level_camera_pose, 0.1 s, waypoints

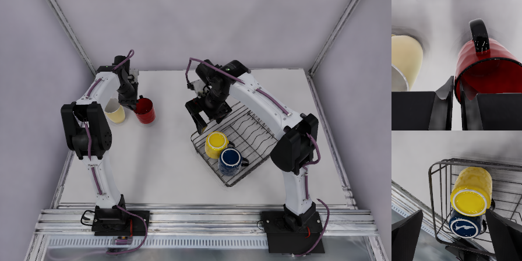R 28 669 413, -34 94 4, 75 24 62, 86. L -290 762 569, 0 95 32, 100 1 -1, 6. Camera 858, -2 86 50, 100 3 0
R507667353466594504575524562086 L427691392500595532600501499006

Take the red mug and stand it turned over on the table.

R510675353488599504566505575086 L426696392497595532600503501000
